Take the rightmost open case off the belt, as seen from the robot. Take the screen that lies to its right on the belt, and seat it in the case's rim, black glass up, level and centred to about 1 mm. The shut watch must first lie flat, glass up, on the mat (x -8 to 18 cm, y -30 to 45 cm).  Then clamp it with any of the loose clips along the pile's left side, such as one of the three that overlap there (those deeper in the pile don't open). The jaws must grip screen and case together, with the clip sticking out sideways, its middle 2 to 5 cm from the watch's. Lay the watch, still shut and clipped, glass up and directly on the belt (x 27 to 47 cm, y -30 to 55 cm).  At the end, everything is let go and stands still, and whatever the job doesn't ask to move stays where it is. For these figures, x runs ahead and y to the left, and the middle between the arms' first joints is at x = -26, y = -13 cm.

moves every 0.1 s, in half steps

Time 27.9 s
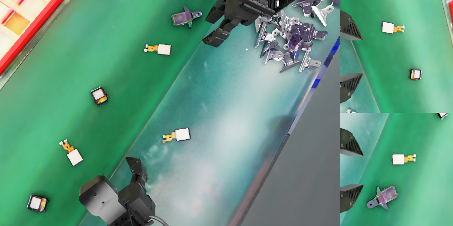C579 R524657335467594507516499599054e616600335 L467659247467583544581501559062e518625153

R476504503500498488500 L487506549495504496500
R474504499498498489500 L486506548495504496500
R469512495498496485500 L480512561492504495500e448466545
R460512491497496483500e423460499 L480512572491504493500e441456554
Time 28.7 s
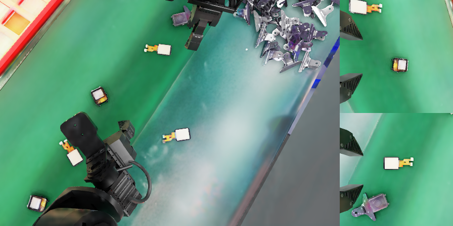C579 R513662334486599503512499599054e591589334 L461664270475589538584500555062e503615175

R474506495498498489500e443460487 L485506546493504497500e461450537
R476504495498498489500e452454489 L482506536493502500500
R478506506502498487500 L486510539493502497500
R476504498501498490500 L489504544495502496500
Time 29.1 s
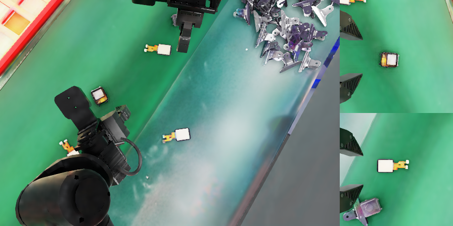C579 R508664333494600501511500599054e580582330 L458666279478591534585500553062e498607184

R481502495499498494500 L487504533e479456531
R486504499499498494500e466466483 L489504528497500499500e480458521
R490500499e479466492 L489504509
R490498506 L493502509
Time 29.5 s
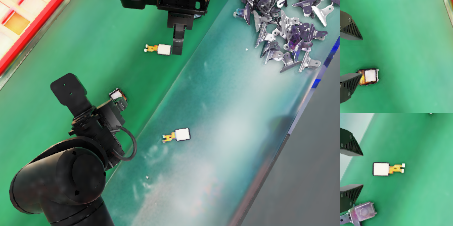C579 R505664332498600500510500600054e573577327 L457666283479592533585500553062e495601189

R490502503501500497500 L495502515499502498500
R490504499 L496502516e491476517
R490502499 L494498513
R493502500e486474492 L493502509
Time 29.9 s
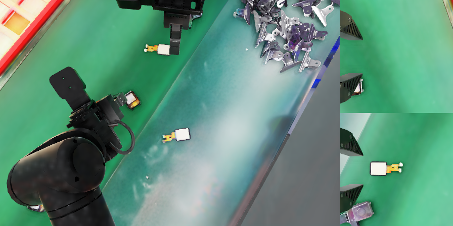C579 R503665331499600499510502600054e570575324 L456667286480592533585500553062e494598192

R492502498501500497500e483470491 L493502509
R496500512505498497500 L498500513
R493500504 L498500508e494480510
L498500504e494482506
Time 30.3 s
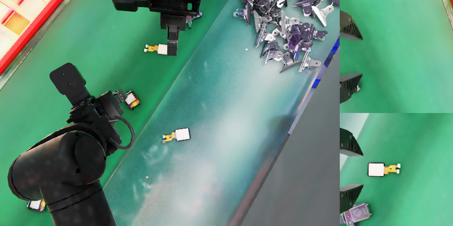C579 R502666331500600500509500600054e568572323 L456667288481592533585499552062e494596193

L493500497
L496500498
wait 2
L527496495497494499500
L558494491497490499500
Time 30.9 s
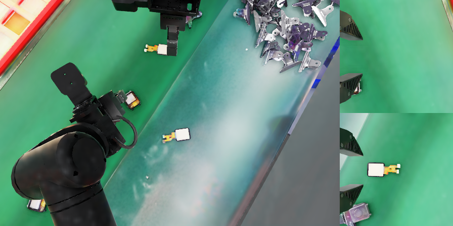C579 R502666331500600500509500600054e568572323 L458666287478593530583501555062e494597192

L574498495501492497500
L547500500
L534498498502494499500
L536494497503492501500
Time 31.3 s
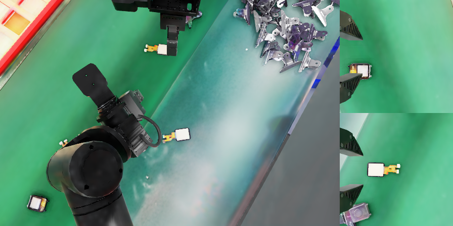C579 R502666331500600500509500600054e568572323 L468665286477593529580501559062e497604189

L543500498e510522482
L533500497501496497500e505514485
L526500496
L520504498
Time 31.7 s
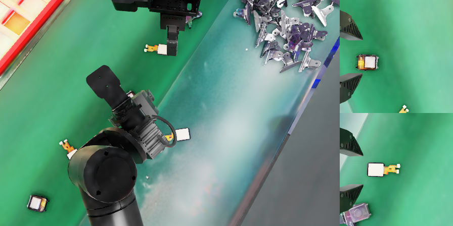C579 R502666331500600500509500600054e568572323 L474665286477593530579500561062e499608187

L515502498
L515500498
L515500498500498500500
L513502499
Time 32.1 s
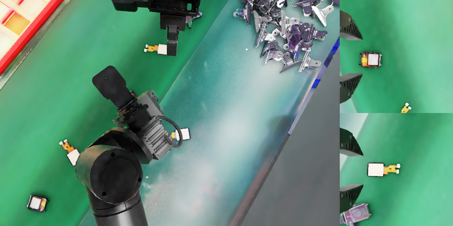C579 R502666331500600500509500600054e568572323 L476665285476593529578501562062e500609187

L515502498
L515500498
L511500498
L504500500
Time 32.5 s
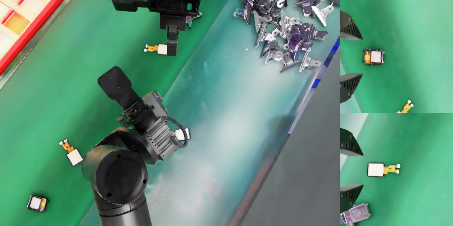C579 R502666331500600500509500600054e568572322 L478665285476593529579501562062e500610186

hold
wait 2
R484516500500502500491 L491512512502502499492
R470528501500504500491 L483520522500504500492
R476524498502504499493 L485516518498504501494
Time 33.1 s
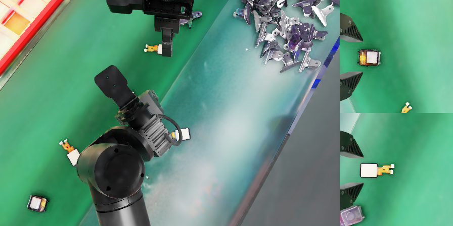C579 R498669331499600500511501599047e564572318 L476668287477593530579500561056e500609188

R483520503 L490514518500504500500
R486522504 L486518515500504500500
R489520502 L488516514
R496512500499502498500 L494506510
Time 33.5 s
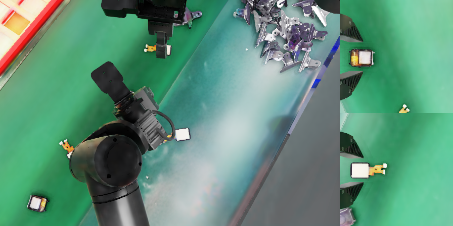C579 R495672331499600500512500599046e559573311 L473671290478593530580500559055e500607191

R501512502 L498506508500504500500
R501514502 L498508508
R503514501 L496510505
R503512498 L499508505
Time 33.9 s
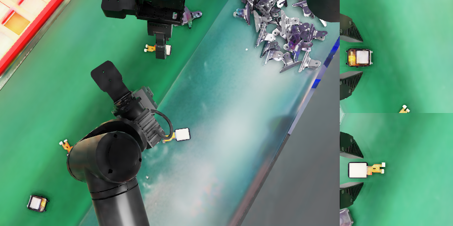C579 R495674332500600500513500599046e558574309 L473673291478593531581500558055e500607192

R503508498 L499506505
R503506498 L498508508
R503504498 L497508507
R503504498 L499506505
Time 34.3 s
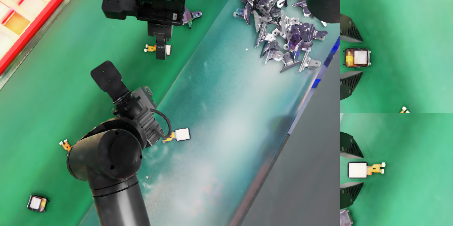C579 R495675332500600500512500599046e558574308 L472674292478593530581500558055e500606193

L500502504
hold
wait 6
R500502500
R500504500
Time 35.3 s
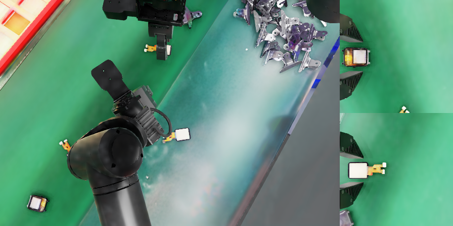C579 R495675332500600499513501599046e558575309 L472674292478593531581500558055e500606193

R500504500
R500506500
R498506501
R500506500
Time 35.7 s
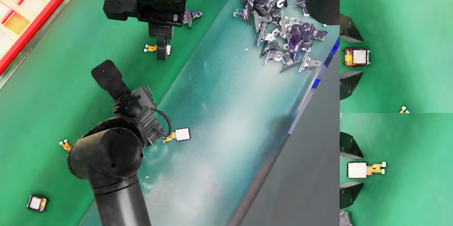C579 R495676332500600499513501599046e558575308 L472674292478593531581500558055e500606193

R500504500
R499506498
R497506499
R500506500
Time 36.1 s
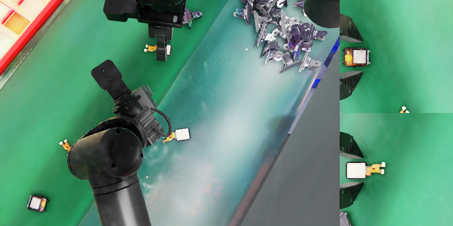C579 R495677332500600499513501599046e557576307 L472674292478593531581500558055e500606193

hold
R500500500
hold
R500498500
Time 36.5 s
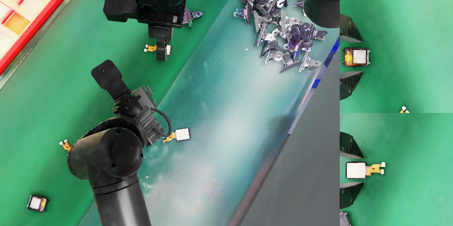C579 R495677332500600500513500599046e557576307 L472674292478593531581500558055e500606193

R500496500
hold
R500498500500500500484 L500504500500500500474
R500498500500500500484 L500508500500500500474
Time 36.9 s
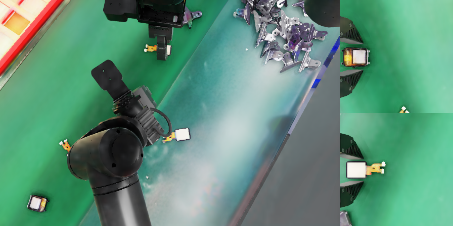C579 R495677332500600500513500599038e557576308 L472675293478593531581500558043e500606193

R500498500500500500488 L502512499500500500481
R501500497500500500495 L501512497500500500492
L501510497498500501492
L502510496497500499492
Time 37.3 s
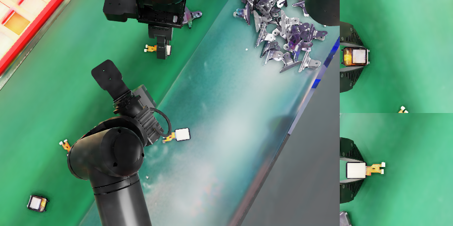C579 R495677332500600500513500599033e558576308 L472675293478592531582500558037e500606194

L502510496
L502510496
L501510495
L501508495
L502508496
L502510496
L502510496
L501508495
R508474493 L507486491
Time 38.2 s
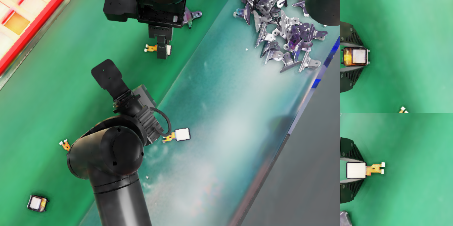C579 R496676331500600500513500599033e559575310 L472675293478593530582500558037e500606193

R515450486497500499500 L510464489
R514444473485502506500 L514460480502510499490
R512450462480504510500 L516470467503518501490
R521464450472506512500 L521484453500524500490
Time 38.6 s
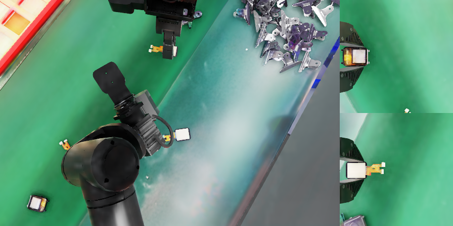C579 R500667325497599490515511598033e568574322 L476668288481593533587500550037e498605188

R524476442466508513500 L530494449500530500490
R525480441464508514500 L529500443500532500490
R525480441466508513500e575510551 L532500441500534500490e476474435
R525480441466508513500e573506545 L531500442498532501490e476466435
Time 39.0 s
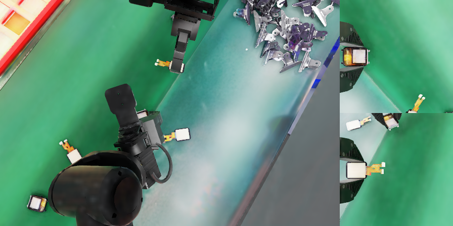C579 R505662311486593465518537591033e583578333 L482668277490593536596499529037e494602176

R531482447469508511500 L528498441499532503490
R529480443467508511500 L531498442499534503490
R527480440465508512500 L531498439499534503490
R525480441466508513500 L533496443500532500490
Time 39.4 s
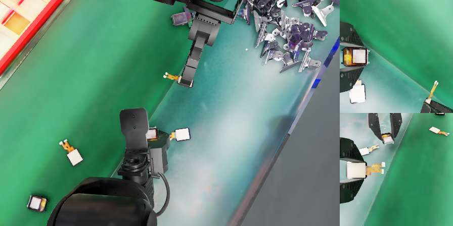C579 R510657299476580445518560578033e597582339 L488668265499593538600499505037e491596164

R529480439466508513500 L532498444500532500490
R529480439465508512500 L532498444498534501490e494456443
R530482440465508512500 L534498440498534501490e497458444
R527482440467510511500 L531498439501532502490
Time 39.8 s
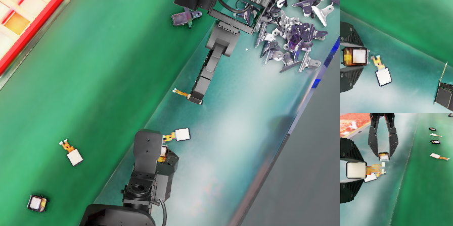C579 R515652286465560428516579559033e611586341 L494667254507592537598500481037e490588153

R529482439467508511500 L534500440500532500490
R530480438465508512500 L534502440498532501490
R530482440465508512500 L532500441500532500490
R531482439467508511500 L533502443499530498490
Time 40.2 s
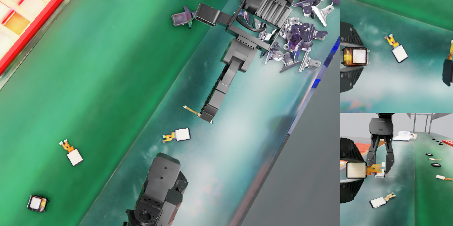C579 R520647274456537418511593536033e622590341 L501667242516592535591500458037e492583142

R529482439467508511500e549530485 L531506447498528501490
R529484443468508512500e544530483 L526514461500520500490
R524486451471508510500 L521520473499510498490
R521492462480504505500 L515520482
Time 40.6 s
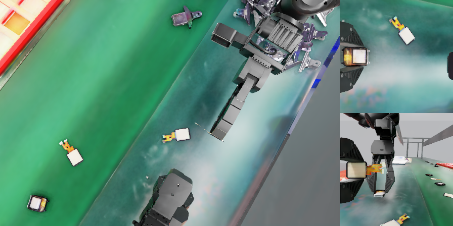C579 R525643264450517415505599516033e630595338 L504669236519593533585501448037e495581137

R514492468484504505500 L512518488
R510492473486504504500 L508518493
R509494476488502503500 L506516494
R506496483490502503500 L504514495
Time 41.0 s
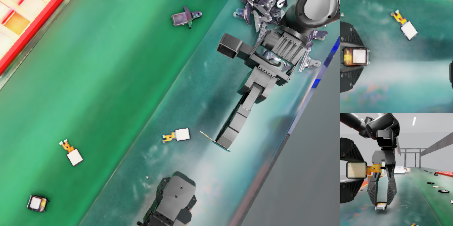C579 R527641258447506415502600505033e632597337 L506672234520593532585500447037e495582137

R504496484493502504500 L502510496
R504498488 L502508496
R500496488496500500500 L502506499
R497496490 L501508497
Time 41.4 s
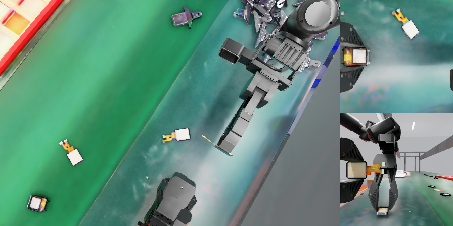C579 R528641256447502415501600502033e633598336 L506673234520593532585500447037e495583137

R496498489497502502500 L502508499
R496498489 L503508498
R500498488497500502500 L502506499
R499498494 L502504499
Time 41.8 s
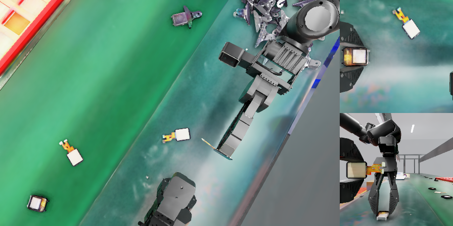C579 R528640254447500415500600500033e633599336 L507674234520593532585500447037e495583137

hold
hold
hold
hold
L500502500500502500518
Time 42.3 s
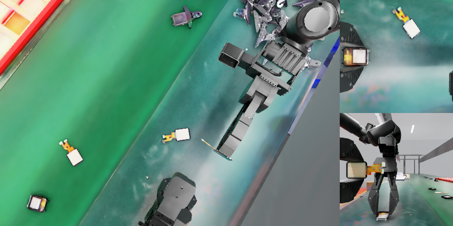C579 R528640254447500415500600500033e633599335 L507675234520593532585500447038e495583137

L500502500500502500518
L502500499500500500514
L500500500500500500506
hold
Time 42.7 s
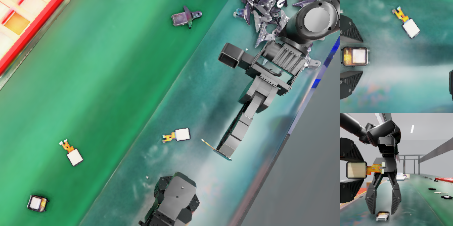C579 R528640254446500416499600500033e632599335 L507675234520593532585500447053e495583136

hold
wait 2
L503476501503500498500
L505452504509500495500
L508444514520500490500
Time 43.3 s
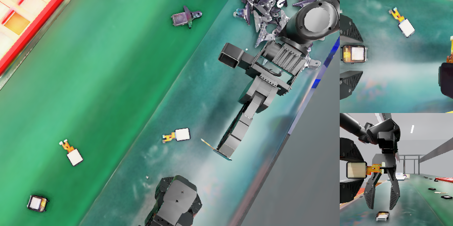C579 R528640254446500416499600500033e632599335 L508669235523590536584500446053e497581134

L516448519527500486500
L521454515530498480500
L521458515532498479500
L518460515532498479500
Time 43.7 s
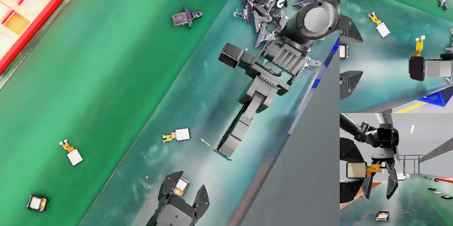C579 R528640254446500416499600500033e632599335 L513659239535575555584500446053e501579126

L521460515532498479500
L520462514530498480500
L524464513532498479500
L523464514532498479500
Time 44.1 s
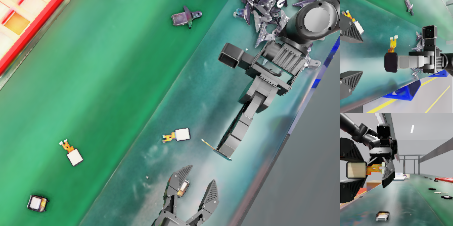C579 R528640254446500416499600500033e632599335 L519649243545553572584501446053e504580123

L523464512532500479500
L523464514530500480500
L526468517527500479500
L520482518517500485500
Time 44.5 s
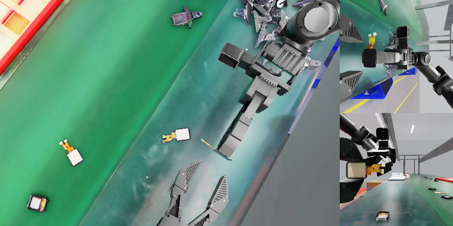C579 R528640254446500416499600500033e632599335 L523641247551530580584500446053e504584124

L514494515508500493500e503522505
L510494513e505516501
L509494511503498498500
L506494510
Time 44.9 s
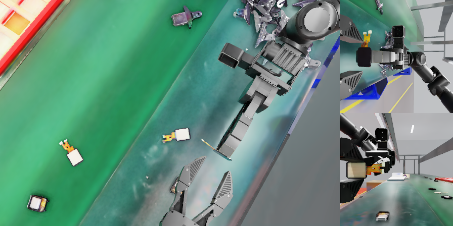C579 R528640254446500416499600500033e632599335 L525640249551527582585500447053e505587125

L506498510
L506498510
L507498512
L505498509
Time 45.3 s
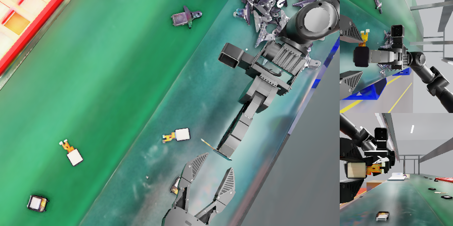C579 R528640254446500416499600500033e632599335 L527641251551526582585499447053e504588126

L503496505
L499498503
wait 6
L502500503
L504502507
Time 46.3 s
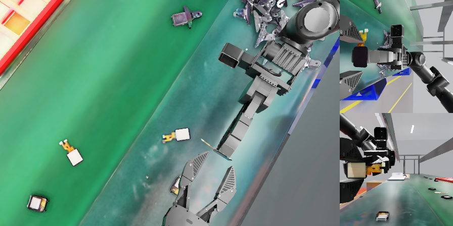C579 R528640254446500416499600500033e632599335 L527640252551526582585500447053e504588126

L506504510
L508504509
L507504508
L506506506
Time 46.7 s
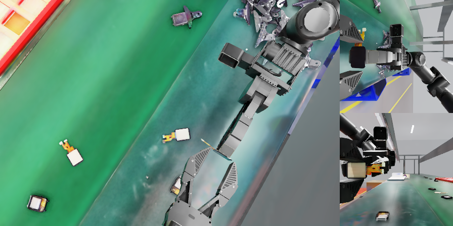C579 R528640254446500416499600500033e632599335 L528641254551526582585500447053e504589128

L505504504
hold
L502502499500500500484
L502502499500500500484
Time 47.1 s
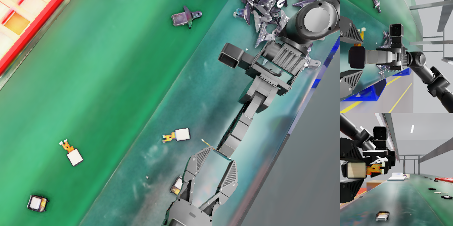C579 R528640254446500416499600500033e632599335 L528641254551526582585501447046e503590128

L502502499499500498488
hold
hold
hold
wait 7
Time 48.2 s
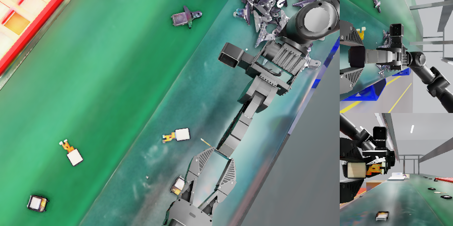C579 R528641254446500416499600500033e632599335 L528641254551526582585500447041e503590128

R500500500500500500513
R500500500500500500513
R500500500500500500510
hold
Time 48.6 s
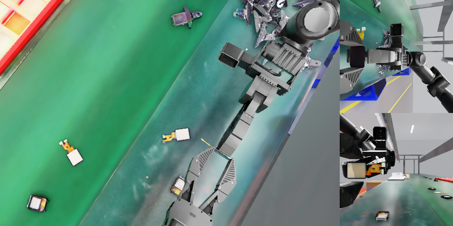C579 R528641254446500416499600500044e633599335 L529641254551526582585500447040e503590128

hold
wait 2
R503500505
R505500509
R516502527503500498500 L498502497497498499500
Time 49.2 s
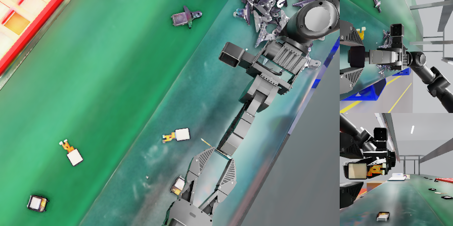C579 R529640255447500415500600500044e633598336 L529641254551526582585499447040e504589128

R525504541505500497500 L495502496495494499500
R525506553514498489489 L493506492486486497500
R524508551523496484489 L491508489479480496500
R518502554529496483492 L492508486476478495500
